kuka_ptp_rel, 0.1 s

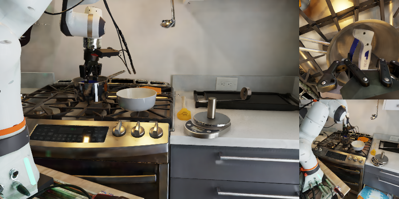R joints -23 40 49 -102 -28 126 -56, 598 233 127, -8 8 -99, -100 -4 7, 61. Camera -318 -554 414, 85 43 -30, 45 -89 -1

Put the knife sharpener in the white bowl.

PTP_REL {A1 -0.13, A2 -0.45, A3 0.23, A4 0.43, A5 0.58, A6 -0.76, A7 -0.26}
GRIP(21.1)
